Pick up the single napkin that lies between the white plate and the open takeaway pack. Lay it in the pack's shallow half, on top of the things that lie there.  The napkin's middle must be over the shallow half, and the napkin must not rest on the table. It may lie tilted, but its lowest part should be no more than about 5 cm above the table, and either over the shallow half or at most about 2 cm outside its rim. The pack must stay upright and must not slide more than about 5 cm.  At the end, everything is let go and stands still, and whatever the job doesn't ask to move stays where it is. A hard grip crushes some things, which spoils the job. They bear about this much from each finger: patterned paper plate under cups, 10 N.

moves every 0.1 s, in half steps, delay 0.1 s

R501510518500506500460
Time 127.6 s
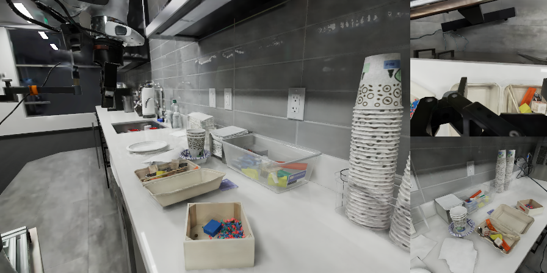C513 R435514392490598483449510586089e368433310

R501520535501512498460
R504540576503526495460
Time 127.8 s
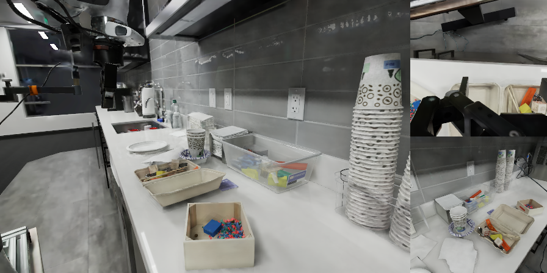C513 R435515392490598483450510586081e368433310

R504558609505538495461
R505574642507548494470
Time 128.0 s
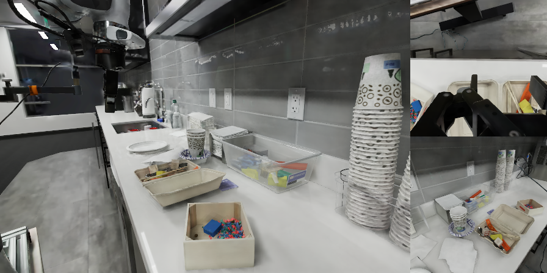C513 R435517397492598484455510589061e370432312

R508584661507554494480
R511588673505558495490
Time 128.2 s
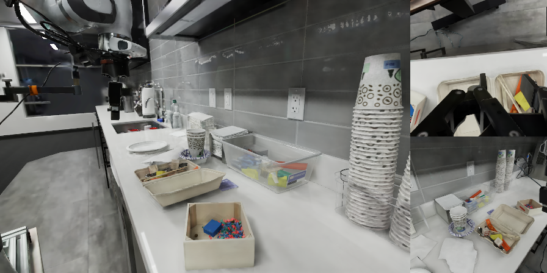C513 R435523406493599487466510594042e374430318

R512590679505562497500
R513590683507562496500
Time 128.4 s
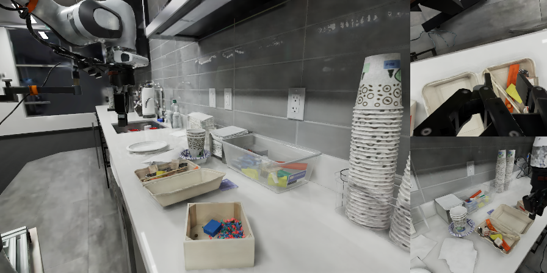C513 R435530418495599490480509598036e380429326

R518590684507562496500
R520590683507562494500
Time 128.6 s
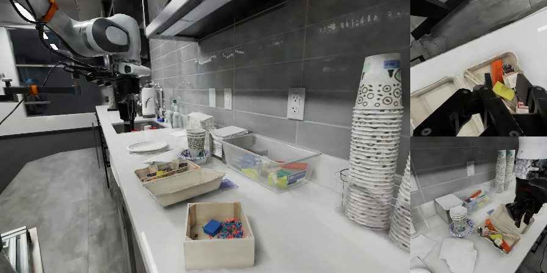C513 R435535428495600492492507599036e386428332

R520590685505562495500
R517586673505556495500
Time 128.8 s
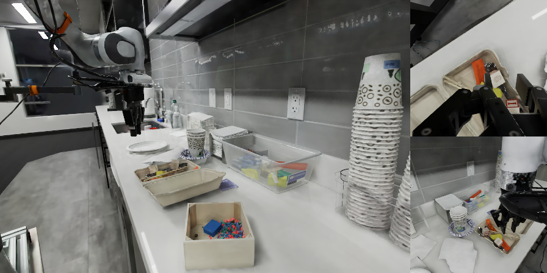C513 R436543443497600495511505599036e397430343

R515580664505552497500
R512566638506544498500
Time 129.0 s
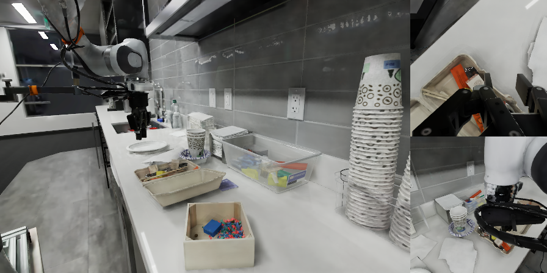C513 R437549454498600497525503597036e406433352

R512554615503536497500
R513536581503526497500
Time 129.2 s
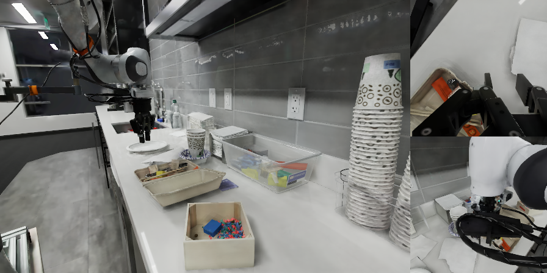C513 R437555464498600498535502594036e412437359

R514522558503518497500
R512510536501512498500
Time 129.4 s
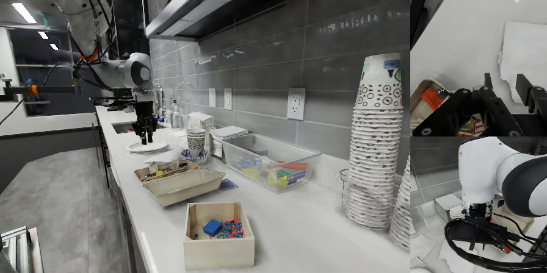C513 R437557468499600499539502592036e415440363

R512502524501508498500
R512498513
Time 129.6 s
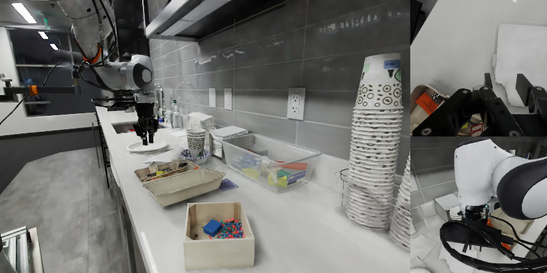C513 R437559471498600500542501591036e417442365

R511498510
R508498508
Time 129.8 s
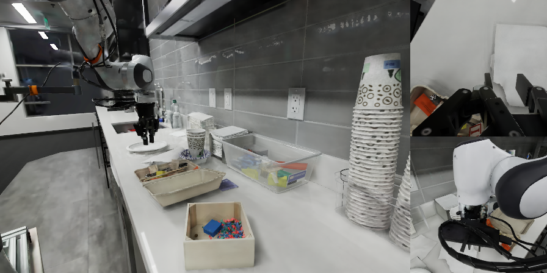C513 R438559472498600500543501590036e417442366

R508498506
R505500505
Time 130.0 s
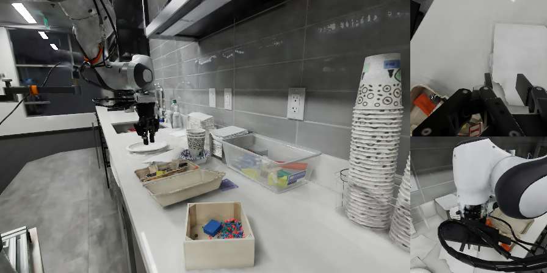C513 R438558472499600500544501590036e417442366

R505500503
hold
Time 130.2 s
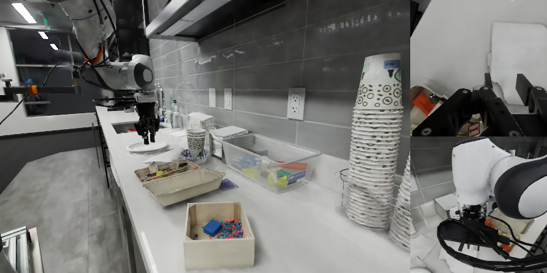C513 R439558473499600500544500590036e417442366

hold
hold
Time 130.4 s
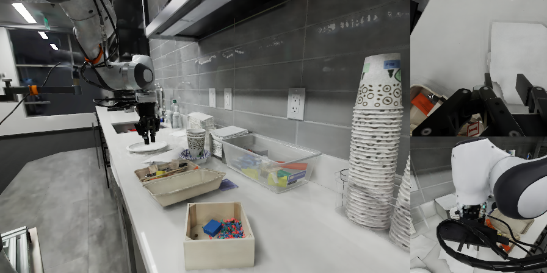C513 R439558473499600500544500590036e417442366

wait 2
R498530494
R498560492
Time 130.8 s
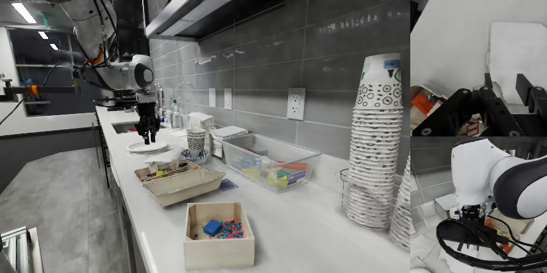C513 R439558473499600500544500590036e417442366

R495584491
R497570495
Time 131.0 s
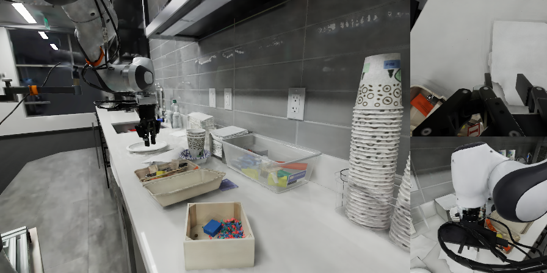C513 R439562473500600499544501590036e418443368

R495568495
R497558495
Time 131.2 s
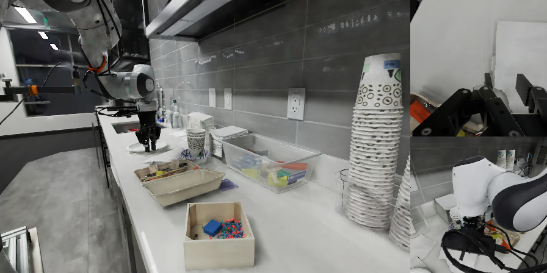C513 R439568472499600498544502590036e420446370

R497552495
R497548495
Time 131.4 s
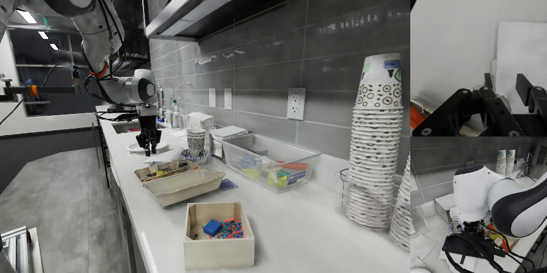C513 R439572472499600498544502590036e421447371

R497534495
R497528495
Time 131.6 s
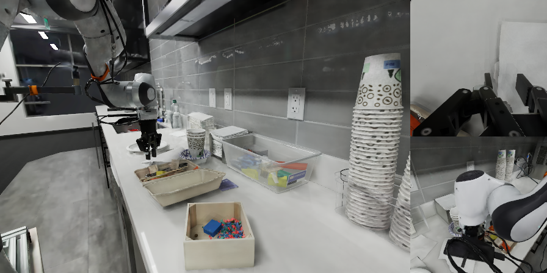C513 R439576472499600498544502590036e422448373

R497524497
R497522497
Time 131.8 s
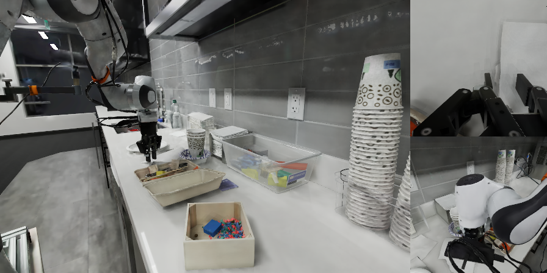C513 R439578472499600498544502590036e422449373

R495522497
R495522497
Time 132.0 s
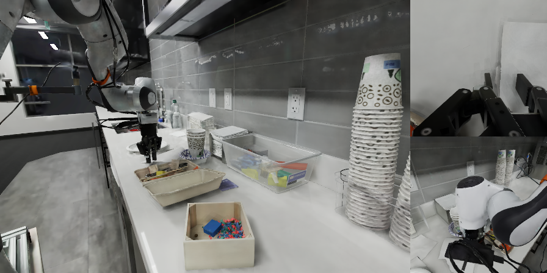C513 R439580472499600498544502590036e422450374

R497522497
R497520497
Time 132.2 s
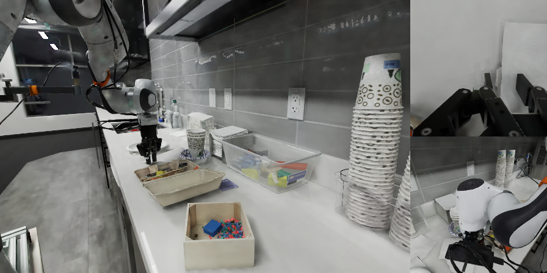C513 R439581472499600498544502590036e423451375

R497514497
R497508497
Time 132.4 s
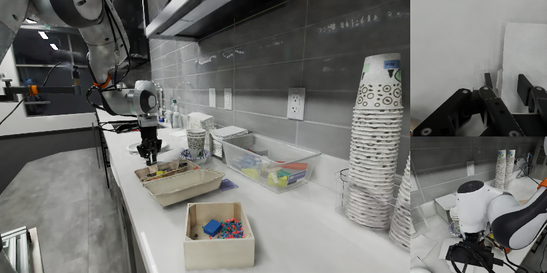C513 R439582472499600498544502590036e423451375

R497504495
R497504495
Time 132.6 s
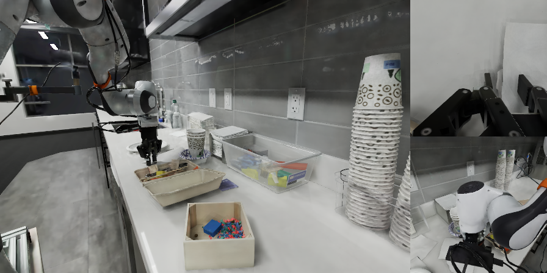C513 R439583472499600498544502590036e423451375

R497504495
R495504491
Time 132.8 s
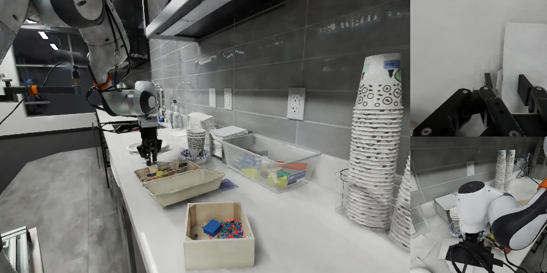C513 R439583472499600499544501590036e423451375

R495504491
R495504491
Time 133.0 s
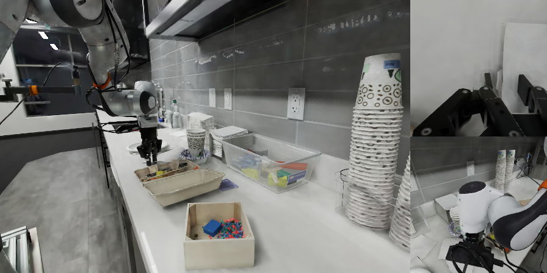C513 R439583473499600500544500590036e423451375

R497504490
R497504490
